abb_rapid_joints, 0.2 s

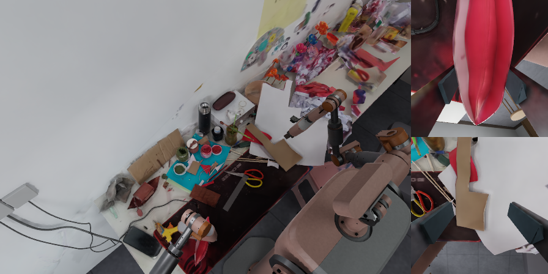R joints 121 -73 -79 -120 21 135 1, 380 -416 173, 30 1 -95, 0 -100 -1, 78. L joints -124 -63 161 -120 -52 98 -26, 312 231 65, -16 -10 -98, -79 -58 19, 53. Camera 106 402 1299, 40 -36 -84, -67 -74 0
T_ROB_R: MoveAbsJ [120.7,-72.5,-79.4,-120.3,21.1,135.1,0.6], vmax, fine, tool0;
T_ROB_R: g_MoveTo 78.0;
T_ROB_L: MoveAbsJ [-123.6,-62.8,161.1,-119.8,-51.6,98.3,-26.4], vmax, fine, tool0;
T_ROB_L: g_MoveTo 53.2;

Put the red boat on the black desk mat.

T_ROB_L: MoveAbsJ [-122.5,-62.8,161.4,-118.9,-50.3,97.0,-25.7], vmax, fine, tool0;
T_ROB_L: g_MoveTo 50.2;
